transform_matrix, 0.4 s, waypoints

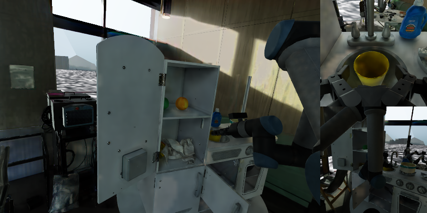R 577 -240 485, 85 -22 -47, -25 -97 0, 85. Camera 143 510 780, 78 -59 -21, -59 -80 8
matrix: 0.455 -0.253 0.854 0.577 -0.119 -0.968 -0.223 -0.240 0.883 -0.001 -0.470 0.485; gripper: 0.085

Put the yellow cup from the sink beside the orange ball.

matrix: 0.454 -0.251 0.855 0.605 -0.118 -0.968 -0.221 -0.245 0.883 0.000 -0.469 0.467
